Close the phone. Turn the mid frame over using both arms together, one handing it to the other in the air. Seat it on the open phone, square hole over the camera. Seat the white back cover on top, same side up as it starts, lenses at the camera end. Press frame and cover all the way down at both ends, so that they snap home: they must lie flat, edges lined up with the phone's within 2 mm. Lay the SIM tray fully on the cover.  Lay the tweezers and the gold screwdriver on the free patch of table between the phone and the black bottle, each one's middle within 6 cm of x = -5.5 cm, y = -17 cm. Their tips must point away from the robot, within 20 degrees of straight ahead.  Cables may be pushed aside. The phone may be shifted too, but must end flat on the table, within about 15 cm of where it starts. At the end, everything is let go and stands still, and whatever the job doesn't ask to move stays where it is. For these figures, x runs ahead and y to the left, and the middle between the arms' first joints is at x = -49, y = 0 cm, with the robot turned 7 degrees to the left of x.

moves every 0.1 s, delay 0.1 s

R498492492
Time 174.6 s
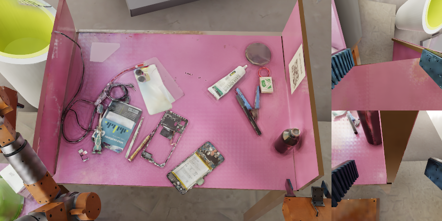C568 R599778310502561579600500497088e609758179 L403765348500596528500472596088e444748289

R498484484 L501502500
R495479486494500500460 L501502500
R493476491488500500460
R497482500495500500460
R500491505501500500460
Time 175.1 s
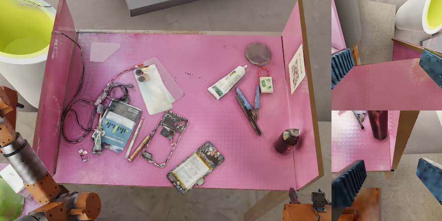C568 R596769304502569572600501497060e610763187 L403765348500596528500472596088e444748289

R500500500500500500460
R500500501500500500471
R500501500500500500484
R501500500500500500494
hold
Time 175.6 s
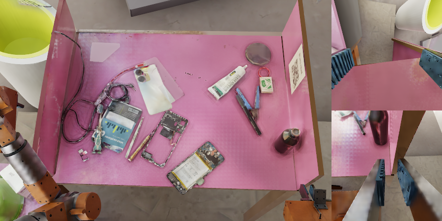C568 R596768304502569573600500497015e610764190 L403765348500596528501472596088e444748289

hold
hold
hold
R494503503499501503500e494504507
R478511510496505510500e479514524
R455515520493507518500e461524548
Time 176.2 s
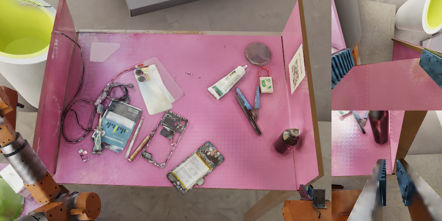C568 R594769305501570571600504495013e606766194 L403765348500596528500472596088e444748289

R431511529491506523500e447525568
R414500532489505523500e440519581
R407486530490502520500e439508584
R413476524492500516500e444497575
R430474515493498511500e456492561
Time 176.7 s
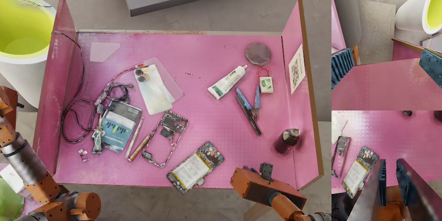C568 R555771319479579557590538480013e581775228 L403765348500596528500472596088e444748289

R458480508496498505500e473492537
R483490504e489496514
R496497501
hold
hold
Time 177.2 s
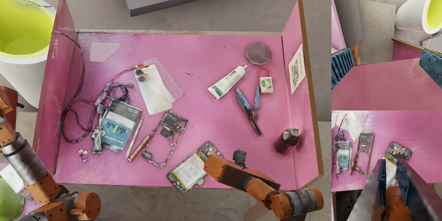C568 R540765322472580553588544480013e570772244 L403765348500596528500472596088e444748289

hold
R498500502e500500500
R492502505499499501500e498499504
R484504509497498503500e495497510
R476505513495498503500e492495517
R469505516494497503500e489493523
R462506518493496503500e488491526
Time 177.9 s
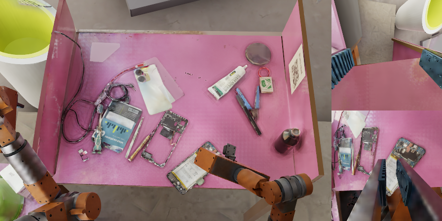C568 R531768326468582547586546479013e567770249 L403765348500596528500472596088e444748289

R457507518492495502500e486488529
R454506517492495501500e484486532
R452507516491495500500e483483533
R451507514490495499500e482480535
R452507512490496497500e482477535
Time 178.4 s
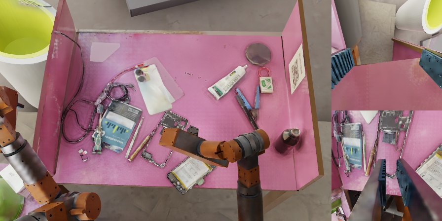C568 R508772336462588529587544479013e560763265 L403765348500596528500472596088e444748289

R455507510491496495500e481475534
R459508507491497494500e481473532
R464509505491498492500e482471530
R470509504492499491500e482470528
R477509503494500490500e483471524
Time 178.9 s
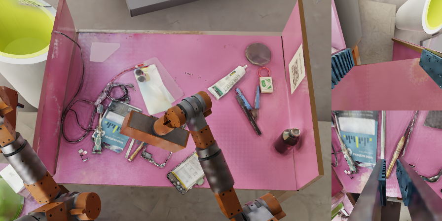C568 R485778340471595510592530476013e550749283 L403765348500596528500472596088e444748289

R484509504495501489500e484471522
R489508504496502489500e485472519
R494508505496503489500e487474516
R498506504497503491500e488476513
R501504504499503492500e491481510
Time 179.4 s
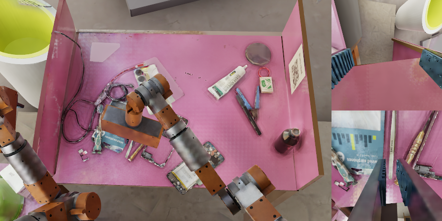C568 R479783342491600502595509470013e543735293 L403765348500596528500472596088e444748289

R502503504499503493500e492484508
R502502503499502495500e494488505
R502501502500501497500e497493503
Re499498501
hold
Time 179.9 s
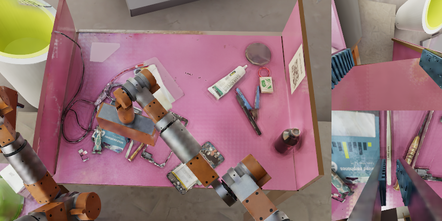C568 R480785343500600500594500466013e540729296 L403765348500596528500472596088e444748289

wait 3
R500501499
R499502499
R499503498
R500503498500501500500
R500502499
R499502499
R499503498
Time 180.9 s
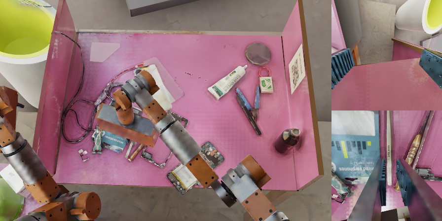C568 R480786343500600500594500465013e539729296 L403765348500596528500472596088e444748289

R500504498
R500504498
R500502498
R500502499
R500503500
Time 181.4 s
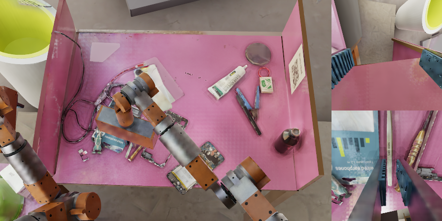C568 R479787342500600500594500465013e539730295 L403765348500596528500472596088e444748289

R500504500
R500504500
R500503500
R500503499
R500504499
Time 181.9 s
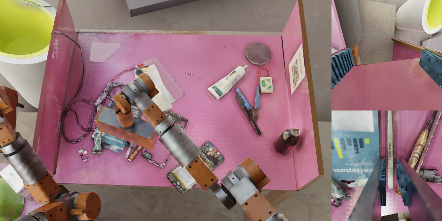C568 R479788342500600500594500465013e539730295 L403765348500596528500472596088e444748289

R500504500
R500503500
R501503500
R500503500
R500503500e497502495
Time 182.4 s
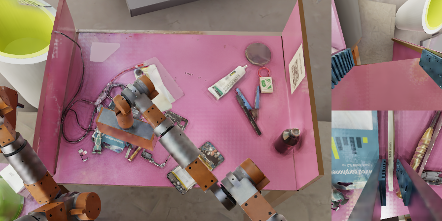C568 R479790342500600500594500465013e539731294 L403765348500596528500472596088e444748289

R500504499e497502495
R499504498
R500503500
R500500500
R500500500
R500500500
R501499500
R501499499
hold
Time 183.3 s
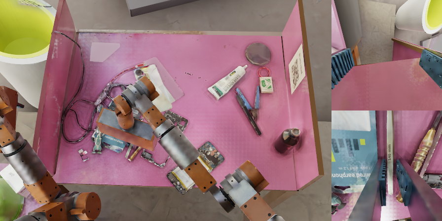C568 R479791342500600501594500465013e539732293 L403765348500596528500472596088e444748289

hold
hold
hold
R500500500500500500488
R500500500500500500488
R500500500500500500495
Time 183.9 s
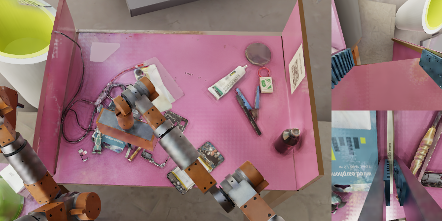C568 R479791342500600501594500465006e539732293 L403765348500596528500472596088e444748289

R500500500500500500495
R500500500500500500495
R500492500
R500484500
R500482501
R500481501
R500489501
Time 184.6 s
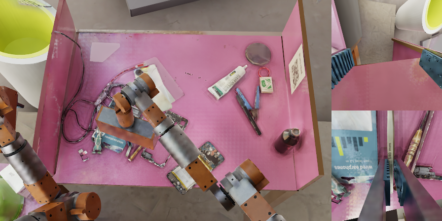C568 R480786342501600500594499465007e539731294 L403765348500596528500472596088e444748289

R499497501
hold
hold
R503500500e502502500
R510500501499499501495e508507500
R519500503498497503495e515514500
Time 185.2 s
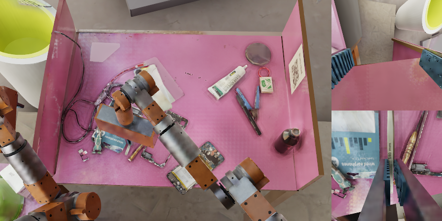C568 R480783342500600500594500466006e540731295 L403765348500596528500472596088e444748289

R531502504498496503495e523521499
R542503503499496503495e529527497
R552504502499496504495e535531493
R562506499499496503495e539532490
R570507495500496502495e542533487
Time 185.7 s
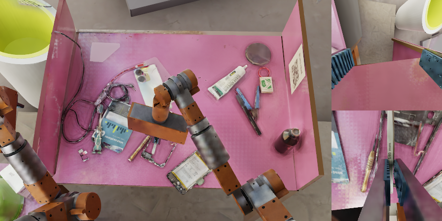C568 R501783342494600498596505474006e554743292 L403765348500596528500472596088e444748289

R574507490501496501495e544532483
R577507485501496499495e544530479
R575506481501496498495e542527478
R569505477502497497495e540523477
R561504476502497496495e536519477
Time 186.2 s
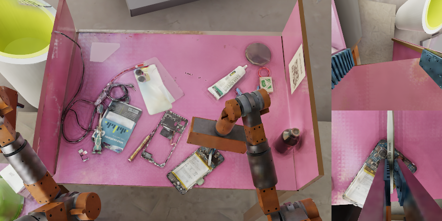C568 R541786334495600499598505483006e576758282 L403765348500596528500472596088e444748289

R551502478501497496495e529514481
R537500483501498497495e522509485
R521501490e513505491
R508501497e505502496
hold
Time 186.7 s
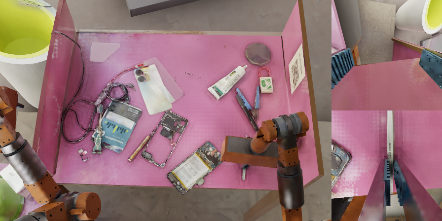C568 R561787325500600501599500486006e588765274 L403765348500596528500472596088e444748289

hold
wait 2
R500504500
R500508500
R500506499
R500505499
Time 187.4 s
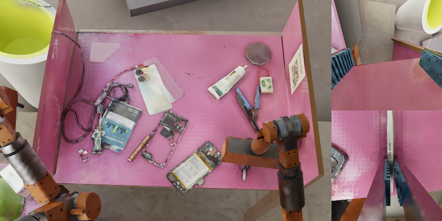C568 R561788325500600501599500486006e588765273 L403765348500596528500472596088e444748289

R500507500
R500506500
R500503499500500499515
R500501499500500500515
R500500500500500500509
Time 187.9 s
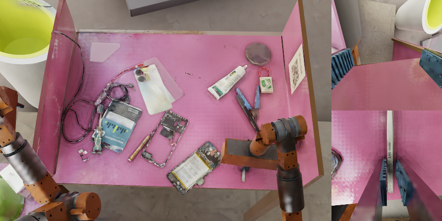C568 R561791325500600501599500487016e589766272 L403765348500596528500472596088e444748289

hold
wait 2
R500486500
R500472500
R499481502
R499495502
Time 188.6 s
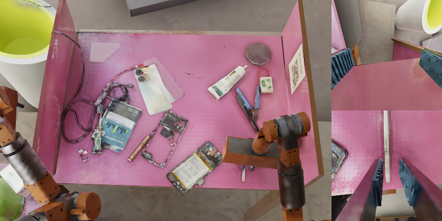C568 R562785324501600500599499487020e588764275 L403765348500596528500472596088e444748289

hold
hold
R496500502500501501500e498499502
R484501506499502501500e491497505
R468502511499504502500e483493511
R453501515499506503500e476490515
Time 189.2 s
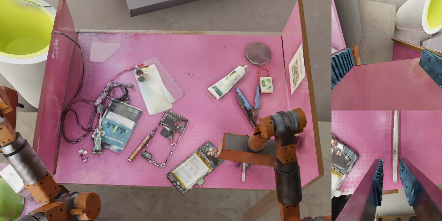C568 R557785326499600500599500484020e585763277 L403765348500596528500472596088e444748289

R442500516498506503500e470486518
R433499515498507503500e465482519
R427499512499509502500e462479519
R425499508499510500500e461476518
R427499505499511499500e460473517
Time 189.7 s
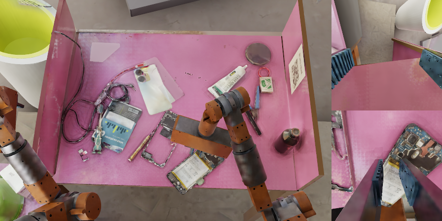C568 R522786335494600498594505468020e568754286 L403765348500596528500472596088e444748289

R431498501499512498500e460472514
R438499498500511498500e463473511
R445500496501510497500e467474508
R457501496501510496500e471477505
R467501496502509497500e477481503
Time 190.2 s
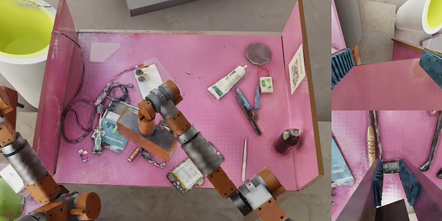C568 R489786335498600498585501447020e550741293 L403765348500596528500472596088e444748289

R477501497502507498500e484487501
R488501499501504499500e490492501
R495500499e497497501
hold
hold
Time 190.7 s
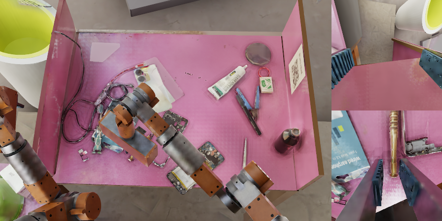C568 R480787334500600500580500440020e543735294 L403765348500596528500472596088e444748289

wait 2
R501501500
R502502500
R502503499
R501503499
R502503499
R501503499
R500503500
